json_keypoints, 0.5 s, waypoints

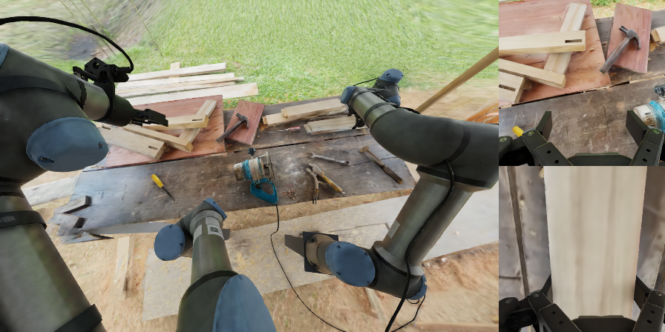R 745 -557 21, 0 0 -100, 98 21 0, 84. L 369 365 407, 46 0 -89, 2 -100 1, 88. Camera 74 -7 764, 40 9 -91, 9 -99 -6
{"right": {"points": [744.4, -557.6, 141.3, 693.9, -568.1, 21.1, 795.9, -546.6, 21.6]}, "left": {"points": [314.6, 365.4, 513.8, 370.4, 311.3, 407.8, 368.3, 418.9, 406.3]}}

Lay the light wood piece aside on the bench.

{"right": {"points": [744.9, -556.5, 135.5, 714.1, -562.9, 15.4, 776.5, -549.6, 15.6]}}
